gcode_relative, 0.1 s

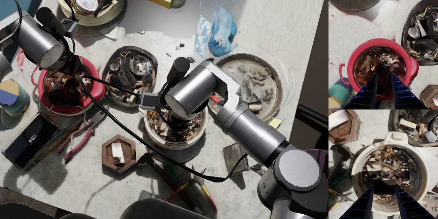R 392 64 104, -5 20 -98, 98 19 -1, 43. L 417 390 121, 17 -1 -98, -1 -100 1, 29. Camera 141 4 1126, 25 9 -96, 34 -94 0

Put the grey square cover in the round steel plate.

T1 G91 G1 X6.9 Y-8.0 Z1.4 A0.5 B-0.1 C-4.0 S32.2
T2 G91 G1 X0.0 Y0.0 Z0.0 A0.0 B0.0 C0.0 S29.2
